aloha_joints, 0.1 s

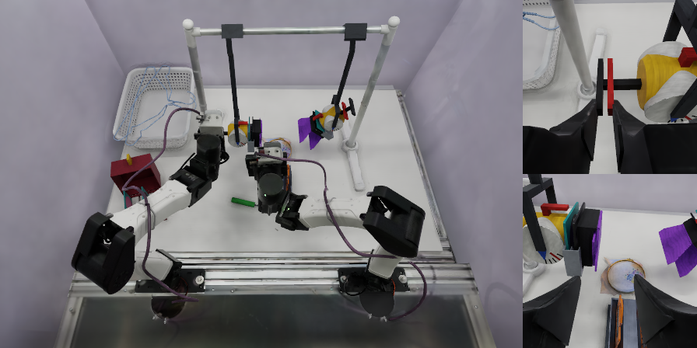R joints 64 98 54 45 63 -5, 318 17 215, 100 4 0, 4 -100 6, 57. L joints -31 74 45 12 -30 -9, 381 172 198, 96 1 -27, 1 -100 -1, 17. Camera -177 35 956, 50 0 -87, 0 -100 0
[-0.543, 1.299, 0.782, 0.205, -0.526, -0.149, 0.20, 1.125, 1.718, 0.946, 0.788, 1.098, -0.080, 0.67]

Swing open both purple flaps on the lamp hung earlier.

[-0.543, 1.299, 0.782, 0.205, -0.526, -0.149, 0.00, 1.094, 1.744, 0.952, 0.911, 1.085, -0.103, 0.66]
